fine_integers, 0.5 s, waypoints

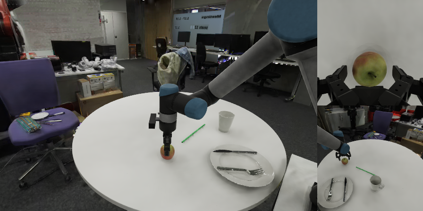R 577 125 54, 0 0 -100, 64 -77 0, 85. Camera 174 611 562, 62 -66 -42, -73 -69 0
57720,12503,5384,-29494,-10716,34,8486

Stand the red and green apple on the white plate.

57583,12442,3814,-29467,-10827,-34,8500
